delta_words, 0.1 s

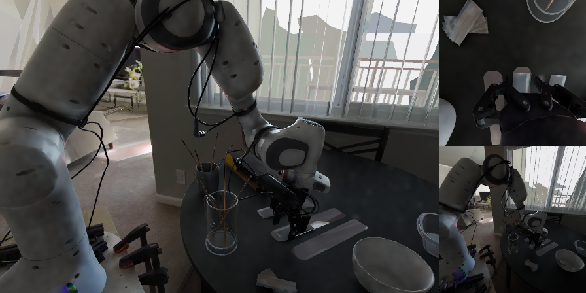R 200 543 617, -12 99 -6, -42 0 91, 71. Camera 562, 0 39 92, 100 -1 0

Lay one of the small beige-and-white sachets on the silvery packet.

R right 10 up 26 near 16 cw 5 tipright 1 open 18
